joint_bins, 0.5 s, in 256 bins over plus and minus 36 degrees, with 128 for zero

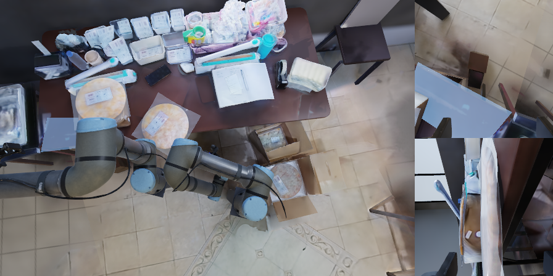R joints -5 -168 -137 121 72 92, 260 144 13, 42 90 -9, -4 -8 -100, 88. L joints 18 -94 -84 -92 89 238, -29 819 338, 0 -1 -100, -77 64 0, 88. Camera 81 -27 1258, 19 5 -98, 24 -97 0

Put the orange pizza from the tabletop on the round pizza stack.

139 130 141 120 107 127 167 128 128 128 128 128 128 255
